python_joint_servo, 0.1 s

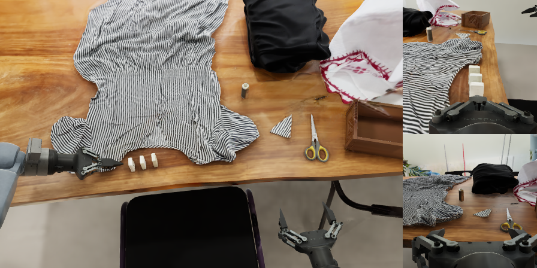R joints -97 79 33 128 9 -15 -5, 420 -211 107, 95 15 -29, 15 -99 0, 103. L joints 0 -45 57 -32 -67 -27 81, 562 272 36, 16 -90 -42, -99 -17 0, 0. Camera 143 -7 966, 48 4 -87, 2 -100 -4
right.servo_j([-1.701, 1.385, 0.583, 2.229, 0.162, -0.257, -0.086])
right.gripper.move(0.103)
left.servo_j([0.003, -0.778, 0.987, -0.566, -1.164, -0.477, 1.418])
left.gripper.move(0.000)

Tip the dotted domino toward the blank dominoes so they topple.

left.servo_j([0.000, -0.780, 0.987, -0.560, -1.163, -0.479, 1.423])
